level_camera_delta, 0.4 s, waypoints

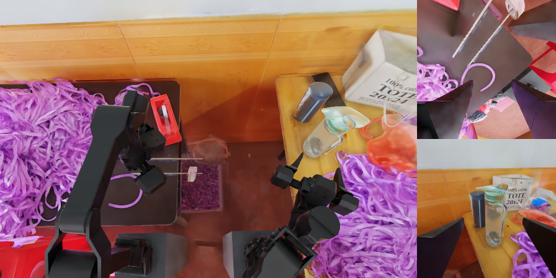R 260 624 175, 42 17 89, 90 1 -43, 86. L -192 682 176, -7 99 -14, 66 -6 -75, 56. Camera 815, -1 93 36, 100 1 0

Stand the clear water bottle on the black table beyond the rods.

R500500500 L434453487520455484501
